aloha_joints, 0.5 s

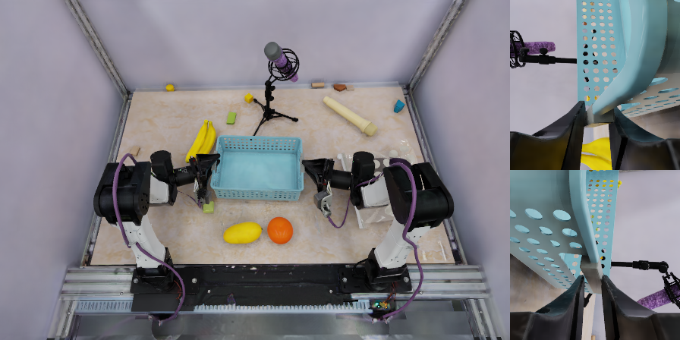R joints 7 101 26 50 -65 -105, 339 -124 87, 27 95 -18, 20 12 97, 16. L joints 1 106 29 54 70 100, 368 167 83, 33 -93 -15, -24 7 -97, 23. Camera -159 13 964, 48 3 -87, 0 -100 -3
[0.018, 1.851, 0.515, 0.939, 1.224, 1.750, 0.27, 0.115, 1.771, 0.455, 0.875, -1.132, -1.839, 0.18]

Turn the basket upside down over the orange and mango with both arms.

[0.020, 1.850, 0.537, 0.943, 1.222, 1.741, 0.18, 0.115, 1.767, 0.456, 0.857, -1.124, -1.840, 0.12]
